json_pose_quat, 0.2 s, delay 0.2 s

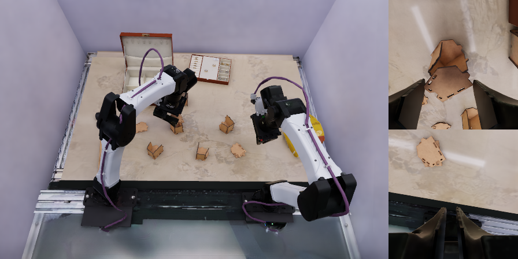R 196 -254 158, 23 7 -97, 26 -97 0, 14. L 320 71 93, 6 23 -97, 97 -25 0, 67. Camera -193 -7 960, 47 0 -88, 3 -100 2
{"right": {"position": [0.196, -0.254, 0.158], "rotation": [0.018, -0.984, -0.128, -0.121], "gripper": 0.014}, "left": {"position": [0.320, 0.071, 0.093], "rotation": [0.073, -0.787, -0.606, -0.094], "gripper": 0.067}}

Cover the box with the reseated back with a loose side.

{"right": {"position": [0.198, -0.254, 0.158], "rotation": [0.017, -0.984, -0.127, -0.121]}, "left": {"position": [0.319, 0.073, 0.095], "rotation": [0.077, -0.786, -0.607, -0.094], "gripper": 0.026}}
